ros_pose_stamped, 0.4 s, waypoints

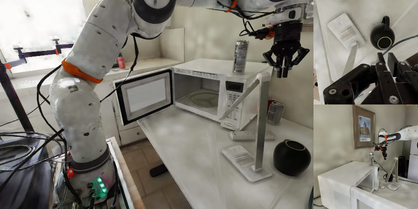R 700 -163 355, -9 -17 -98, 73 -68 4, 13. Camera 48 -470 535, 37 83 -42, 90 -44 -8
pose: {position: {x: 0.7002, y: -0.1633, z: 0.3554}, orientation: {x: 0.913, y: 0.397, z: -0.076, w: 0.058}}
gripper: {position: 0.0133}

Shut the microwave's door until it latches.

pose: {position: {x: 0.5816, y: -0.0347, z: 0.3926}, orientation: {x: 0.807, y: 0.585, z: -0.068, w: 0.042}}
gripper: {position: 0.0000}
